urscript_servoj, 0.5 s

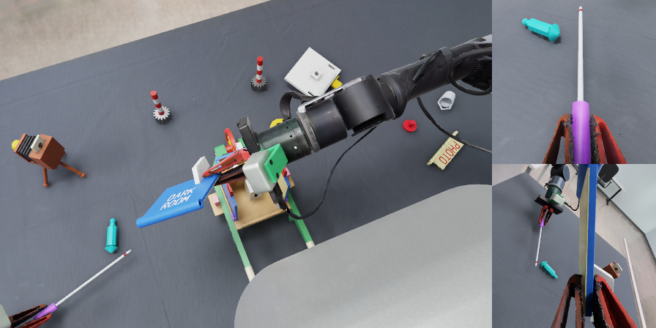R joints 34 141 -50 -27 -19 -23, 363 43 311, 7 95 -29, 77 13 63, 5. L joints 1 104 -99 -73 53 121, 333 435 52, 22 -82 -53, -96 -28 2, 12. Camera 169 79 783, 37 -16 -91, -40 -92 0
servoj([0.5950, 2.4651, -0.8730, -0.4687, -0.3298, -0.3959]) # right
rq_move(242) # right
servoj([0.0122, 1.8227, -1.7361, -1.2818, 0.9176, 2.1158]) # left
rq_move(222) # left

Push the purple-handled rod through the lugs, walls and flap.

servoj([0.4751, 2.4165, -0.8322, -0.2947, -0.2958, -0.1185]) # right
rq_move(255) # right
servoj([-0.1201, 1.9775, -1.4924, -1.0093, 0.8037, 1.8403]) # left
rq_move(255) # left
